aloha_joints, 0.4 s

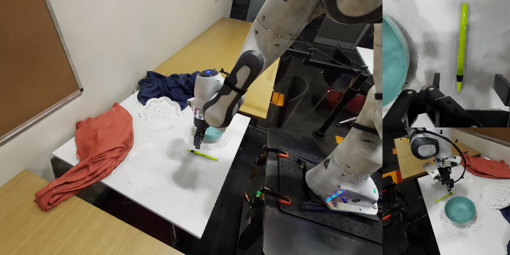R joints -6 31 -3 -133 4 163 -14, 493 -86 93, -3 -1 -100, 0 100 -1, 72. Camera 401 503 739, 17 -71 -69, -95 -30 8
[-0.106, 0.549, -0.051, -2.313, 0.075, 2.839, -0.247, 0.82]

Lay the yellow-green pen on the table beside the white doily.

[-0.106, 0.435, -0.058, -2.380, 0.065, 2.765, -0.245, 1.00]
